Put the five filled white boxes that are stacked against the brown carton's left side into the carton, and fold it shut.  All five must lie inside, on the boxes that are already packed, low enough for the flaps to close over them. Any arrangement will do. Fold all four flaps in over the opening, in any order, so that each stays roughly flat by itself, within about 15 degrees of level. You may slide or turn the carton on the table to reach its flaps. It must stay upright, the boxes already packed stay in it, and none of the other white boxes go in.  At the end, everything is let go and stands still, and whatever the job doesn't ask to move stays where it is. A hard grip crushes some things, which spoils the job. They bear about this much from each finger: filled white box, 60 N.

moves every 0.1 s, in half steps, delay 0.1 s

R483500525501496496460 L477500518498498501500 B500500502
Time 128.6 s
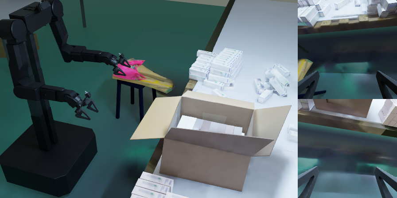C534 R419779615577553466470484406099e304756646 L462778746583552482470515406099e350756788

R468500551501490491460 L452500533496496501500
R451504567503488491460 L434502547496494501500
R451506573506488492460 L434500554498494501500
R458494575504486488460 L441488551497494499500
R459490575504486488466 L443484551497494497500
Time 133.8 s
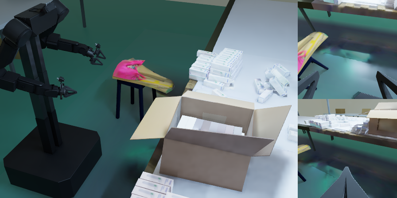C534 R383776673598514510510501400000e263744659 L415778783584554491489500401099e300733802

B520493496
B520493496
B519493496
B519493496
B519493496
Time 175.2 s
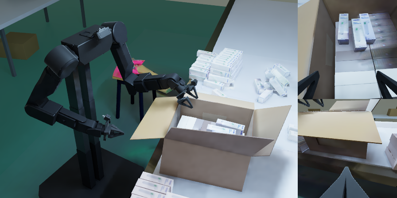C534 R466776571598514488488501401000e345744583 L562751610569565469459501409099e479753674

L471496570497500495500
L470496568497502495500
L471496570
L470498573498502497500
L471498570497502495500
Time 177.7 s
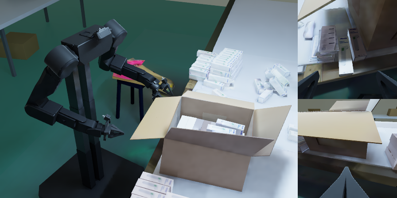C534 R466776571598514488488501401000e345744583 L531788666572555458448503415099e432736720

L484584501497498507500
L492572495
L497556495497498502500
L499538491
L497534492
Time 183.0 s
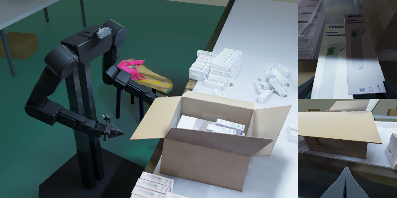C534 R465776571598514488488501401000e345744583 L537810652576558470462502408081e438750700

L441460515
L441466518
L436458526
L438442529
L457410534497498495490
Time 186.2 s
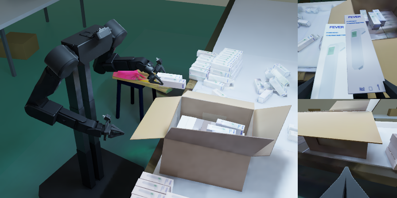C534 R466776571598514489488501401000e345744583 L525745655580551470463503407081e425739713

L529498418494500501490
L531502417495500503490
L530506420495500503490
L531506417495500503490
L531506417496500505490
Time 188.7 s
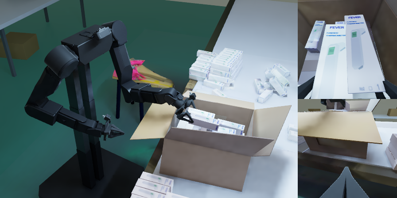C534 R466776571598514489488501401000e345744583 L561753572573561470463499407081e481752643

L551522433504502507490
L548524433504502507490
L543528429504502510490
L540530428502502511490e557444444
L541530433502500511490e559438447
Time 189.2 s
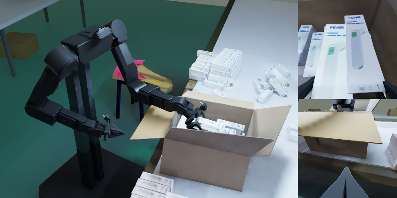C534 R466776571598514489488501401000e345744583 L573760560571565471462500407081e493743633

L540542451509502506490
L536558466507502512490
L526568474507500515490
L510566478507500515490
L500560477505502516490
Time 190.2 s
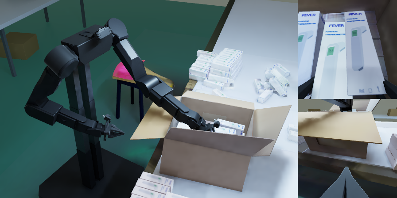C534 R466776571598514489488501401000e345744583 L584779552563573475463500407080e507727621

L483522496504502507520
L483520496503502505518
L487514494
L489510493
L491508494
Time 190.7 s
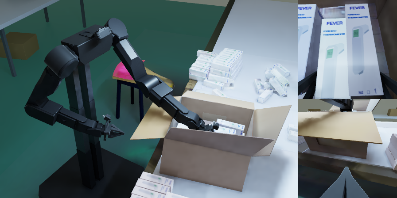C534 R466776571598514489488501401000e345744583 L583782552562575476463501407098e506727621

L495500491
L478462499498500497500
L459426506496500493500
L457398510492504484500
L463388523492502484500
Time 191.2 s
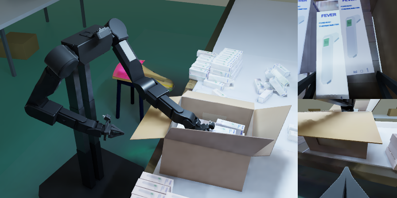C534 R466776571598514489488501401000e345744583 L574778551559577476462501408098e502732624

L475382536490500480500
L476386541489500483500e506524562
L467398546493500485500e510518562
L468402548496502486500
L481434530495500489500
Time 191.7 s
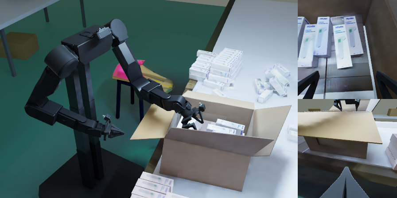C534 R466776571598514489488501401000e345744583 L565755559564572473461500408098e499740635

L496468512495500491500
L505496511
L506502513
L506504513
L506504513
L506502513
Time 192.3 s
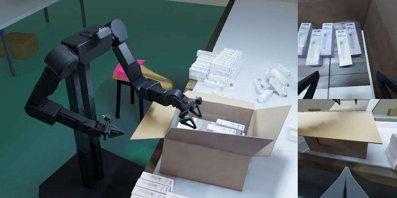C534 R466776571598514489488501401000e345744583 L563749560567569471461499408098e499741638

L504500510
L503498505
hold
hold
hold
L497500530498502497460
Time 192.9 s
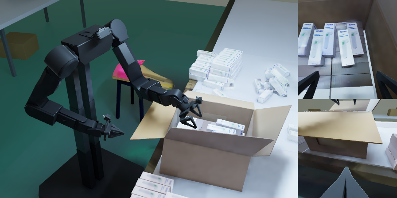C534 R466776571598514489488501401000e345744583 L563749561567568472461500408098e499742640

L492502559496504493460
L493506575497502492460
L492506574496502493460
L493494568493504493460
L493492568493502493465
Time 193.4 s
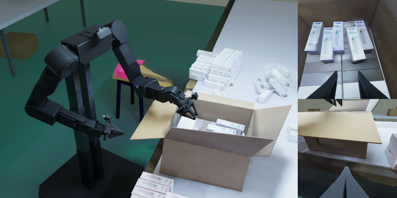C534 R466776571598514488488501401000e345744583 L561750576571563468459501409016e495746655

L493498572493502493484
L489498570493504493500
L492498571496502493500
L493498572494502494500
L492496571493502493500
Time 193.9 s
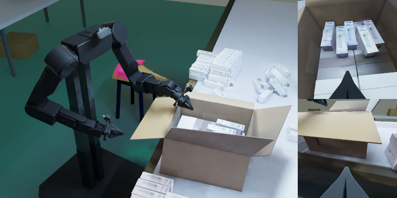C534 R466776571598514488488501401000e346745583 L559750593574557464456500410000e490748674

L492498571495500492500
R528500496498498497500 L492502571496502493500
R557498490 L491498572496504493500
R576496486499498494500 L494498574496502493500
R581494487500498493500 L494498574496500493500e459490570
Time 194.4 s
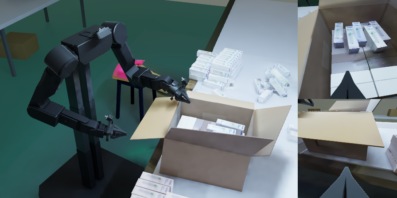C534 R473775569599512489489500401000e351748581 L557751610577550460454500411000e482747692

R576504490500498496500 L493498572495502492500e455486568
R572504491 L492500571494502494500
R557488493501500497500 L494504577499500494500
R543476497 L495498576496500490500
R538466500501498494500 L492500571496502493500
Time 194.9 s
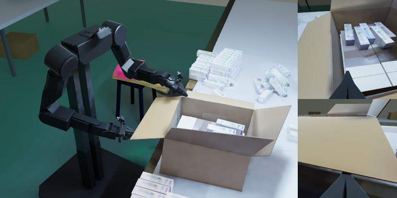C534 R486775567599511489489500401000e363753579 L555750625579543456452500412000e473742708

R526438500500500493500 L492504571497502495500
R513408502499500491500 L497500570496500493500
R505378504499500487500 L496502573497500492500
R508388502498500482500 L497504549
R515390498497502483500 L498506550499500498500
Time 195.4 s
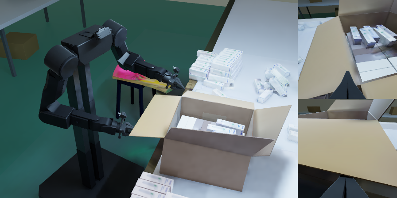C534 R486767568598516490489500401000e362753580 L553751641581536453450500414000e464734722

R515404498499502491500 L499504555494502494500
R518392498499502491500e520508490 L499514581499498494500
R515414498498500489500e517508485 L501520558
R521416496498498489500 L504532552501496497500
R525424491 L505536549495500492500
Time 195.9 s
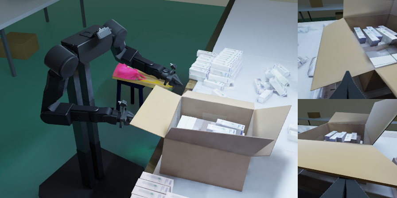C534 R489750567598515488488500401000e366755580 L551750652582526449447500415000e457726731

R533404489497500492500 L503560569496498493500
R528418492498502489500 L504552556
R532426492499502491500 L508558540499494498500
R539434490e563514468 L510562524493498493500
R551416487499500491500e583516456 L511584529494496494500
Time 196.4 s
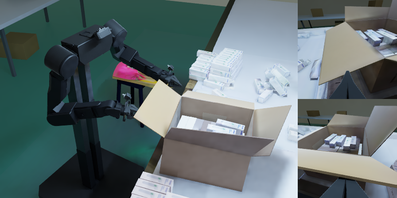C534 R495739565598517488487500401000e375757578 L550758660583517446445501416000e454725732

R557418486496498490500 L509594522493494493500e496544463
R559430485499500494500 L511592514492496491500e501550457
R559438485500500493500 L513588513490494495500
R567450482500500496500e589498454 L512560511496494500500
R569468478499502503500e588492445 L509530506
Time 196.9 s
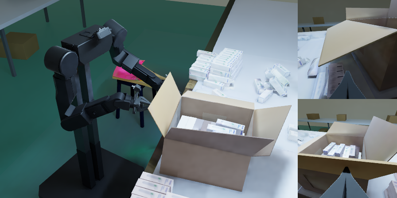C534 R509723561598514487486501401000e397759570 L551776665584507446446502416000e454731727

R571476482499500506500 L505508497
R571488482501498509500 L506504494
R574494480503500512500 L506504494
R574498480501500513500e580474448 L506504494
R574508480502500515500e573470440 L504504495
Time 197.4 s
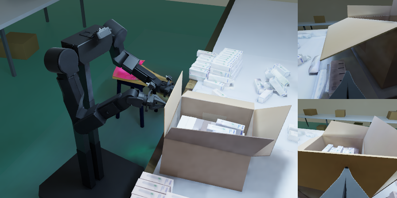C534 R525720556596523486486502401000e415756561 L552776665584507446446501416000e455732726

R573518478497496518500 L502504496
R571524477500498519500 L502504499
R568534477500500519500
R567544479503500520500e552468463
R564546481504500518500e547466459
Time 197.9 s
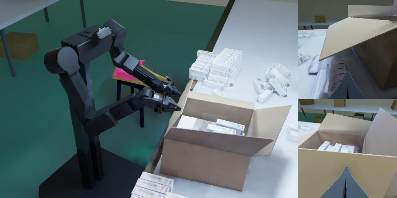C534 R539723552593534488487501401000e429750552 L552777665584507447447501415000e455733725

R558554480499498522500
R552566477500500523500
R548568475499500522500
R541574482502500522500e532472475
R538578486503500524500e532472475
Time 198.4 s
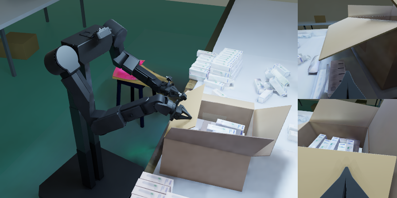C534 R552734548588547489487501401000e438744546 L552777665584507447447501415000e455733725

R533576489498498523500
R523584484500500523500
R516586488502502522500
R514584492503502520500
R507554496501500513500e513486487
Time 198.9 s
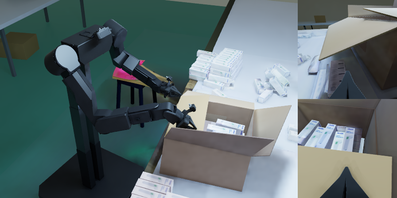C534 R558751546579560490488500401000e444739544 L552777665584507447447501415000e455733725

R503526498501500509500e508488486
R488480496496496498500
R472462489497498492500
R467448488497498488500
R475472497499498494500
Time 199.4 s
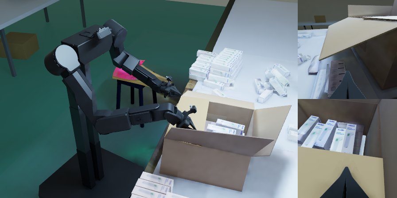C534 R557750547579561492489500401000e444738542 L552777665584507447447501415000e455733725

R478482499500498496500
R479482497e482502478
R475482494500500496500e478502476
R480484494497498495500
R485486498
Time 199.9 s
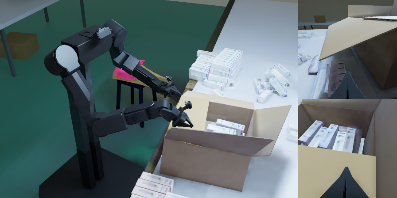C534 R553744547581558492490500400000e440739539 L552777665584507447447501415000e455733725

R484492501
R483496496499500498500
R483494496
R483496496499500498500
R488498496
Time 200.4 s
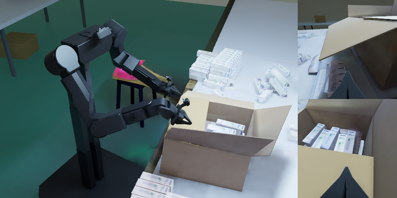C534 R551740548583556493491500400000e439740538 L552777665584507447447501415000e455733725

R490504495
R490508492
R491508494
R491508494
R491508494
R494506494
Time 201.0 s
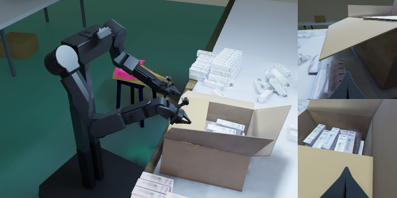C534 R550740548583555493492500400000e438740538 L552777665584507447447501415000e455733725

R498504497
hold
hold
R469498496500496493500 L523500484
R441494492500492486500 L545500467499500498500
R422498487501492483500 L561496458
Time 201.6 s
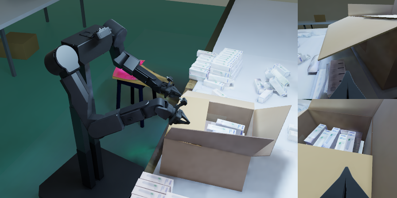C534 R545740548586552496495500400000e432742536 L555777663584507447447501415000e457734723

R423494482500492481500 L557488470
R427484489499490479500 L549484484499500498500
R427484489500492481500 L544480491
R428488483500492481500 L535458507
R428490479500490481500 L523432521502502499500
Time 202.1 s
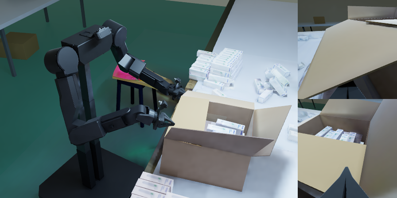C534 R529739545592538502502501400000e412746532 L565776656584507447446499416000e465737719

R428492472499492484500 L519406531502506496500
R456494478499496491500 L519412526501504490500
R467494469501494490500 L515414517502504492500
R471490457502488485500 L512412512502504496500
R455504427498492489500 L514386510503506493500
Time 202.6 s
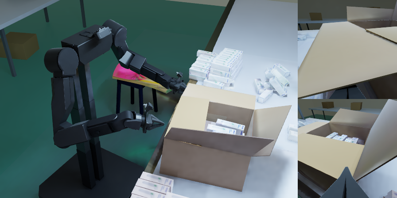C534 R515735540596522514514501401000e395744525 L566764658581512443443498418000e466732724

R470514441 L512408509502504492500
R484518444501498497500 L507414496499504491500e501482516
R490510443505490492500 L497418483501506497500e501486513
R485518411500492496500 L492402472500508496500
R492516418 L495418480497506492500
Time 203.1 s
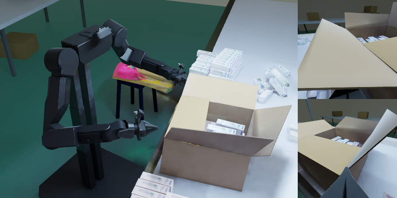C534 R509736531596516523523501403000e387738518 L567751657579514441440499420000e466728728

R529502440499502498500 L492424472500508493500
R557490460503494493500 L487432461502506499500
R570490454503496493500 L483424449500510496500
R578496466 L481422434499512494500
R581504487504500500500 L480428430500512496500
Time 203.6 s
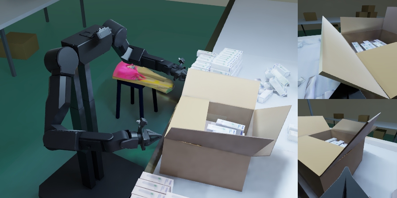C534 R515735517596513525525499403000e393733512 L565740650578516439438499421000e468727728

R588498502 L477432425500512496500
R571482520501502502500 L474446424504508500500
R552468538499506503500 L471458419508506505500
R540460560500504500500e540526534 L468464418505506504500
R536454581500502500500e542530542 L468476418504502507500
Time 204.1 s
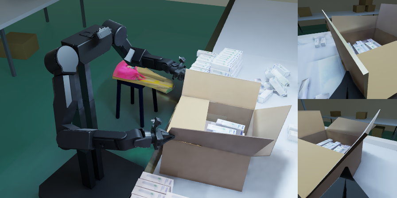C534 R529735519596517522522501402000e406734514 L561732635575525439437501423000e475730723

R533458588501504502500 L468490421506496510500
R527462594498502501500 L466496418505496511500e524550424
R526478599498502508500 L464508419504498514500
R528490603500502514500 L465518425507496515500
R529498604501502516500 L467524428507496515500
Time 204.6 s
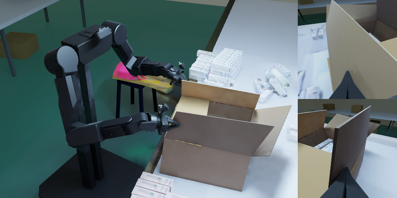C534 R535730534596526512513500401000e415740522 L557735620576540449443502418000e481740707

R528514598500502519500 L471536434505496516500
R526526592498504520500 L476548442506494517500
R525530586498506520500 L481560451510492520500
R523542580501506521500 L485568460511492521500
R523554571502508522500 L487574468509492523500
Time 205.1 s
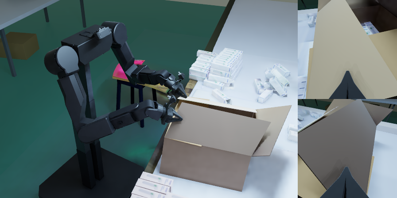C534 R540735550590544503504499400000e426744534 L552745608574553458450501413000e483747692

R521566565504508526500 L490574476511492521500
R516574556504508526500 L492550484508496514500
R513572544502508522500 L495522491504500507500
R507550531502504515500 L513482513497506495500
R505532520503500508500 L529456527490512487500
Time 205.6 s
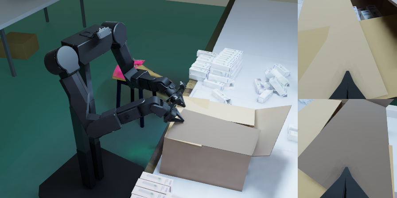C534 R543748560581558496496500400000e432745543 L550755602568562461451499413000e483749686

R503516512 L542438549489512483500
R502514511 L535452549496504486500
R493492507502498499500e496498490 L522472555492500495500e490486549
R482472502501498494500e488500484 L516484560484502501500e475486558
R475454497498496489500 L522488585484498501500
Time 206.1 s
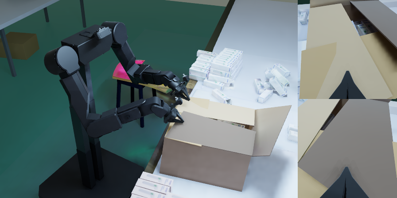C534 R543748561581559496495500400000e432746544 L557746608569553451445494417000e485745694

R471442487498498485540 L521498598488498503500
R471440487499500484540 L518498593486498504500
R473440486500500486540 L517502591487498506500
R482460490501500490540 L519506592488498507500
R493480493501500494540 L524508596488496507500
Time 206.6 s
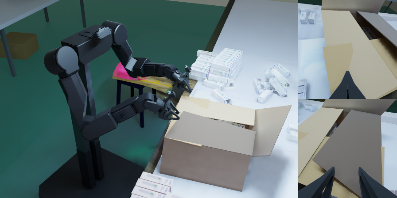C534 R537737559586551497497500400049e428746540 L561743625566546441444478420000e478740709

R498496497501500497540 L524512598489494509500
R498498497500500500528 L521512598489494509500
R497498495500500500514 L521510595486496508500
R499496494 L523510594488496507500
R500494496 L524512596489496509500
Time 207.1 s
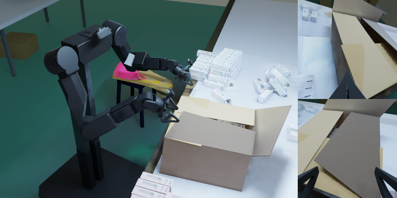C534 R536736559587550497497500400099e427746540 L565743643563540434445462425000e471735719

R501496497 L521510595487496510500
L522510597489494509500e485478528
L524510596487496510500
L523508594486496511500
L525510597489494509500
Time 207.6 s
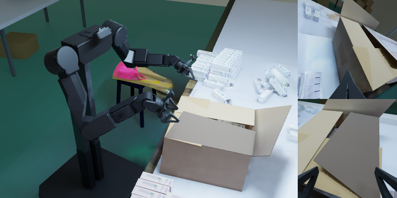C534 R536736559587550497497500400099e427746540 L570743662560532427449446434000e468730725

L519508592489496509500
L517510581489496509500
L517508572493496507500
L514506560494496506500
L510502550496498505500
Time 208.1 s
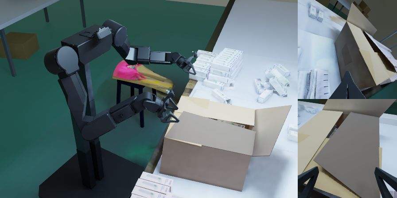C534 R536736559587550497497500400099e427746540 L573744677560527424452436440000e469727728

L508498535
L510496531499498503500
L508492528
L509490530498498501500
L508488528
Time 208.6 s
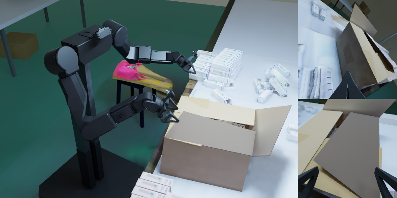C534 R536736559587550497497500400099e427746540 L574746682559526424455432442000e470725729

L508490528498498501500
L510488527
L509488522499498498500
L508486516
L507486512
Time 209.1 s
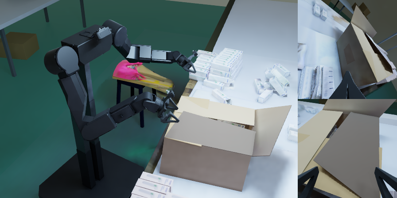C534 R536736559587550497497500400099e427746540 L574746685559526423456431443000e471725729

L508484509
L507482507
L506486506
L502490503
hold
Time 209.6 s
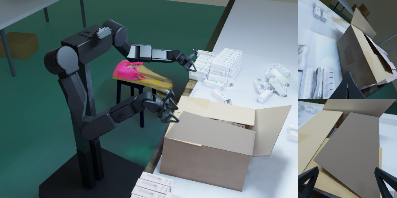C534 R536736559587550497497500400099e427746540 L575745686560525424455431443000e471724729

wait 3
B504503495
B507507491
B510511487
B512514486
B513516485
